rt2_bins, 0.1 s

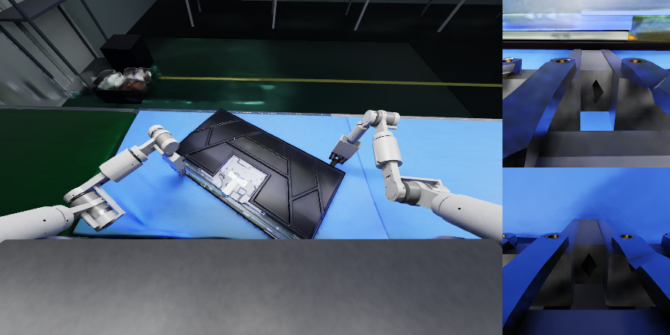R 622 -461 21, 1 0 -100, -53 -85 -1, 0. L 556 382 19, 4 10 -99, -59 -80 -10, 0. Base. Camera 108 -1 841, 51 0 -86, 0 -100 0

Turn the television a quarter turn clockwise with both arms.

0 125 128 128 127 127 125 255 131 128 128 128 128 128 255 128 128 128
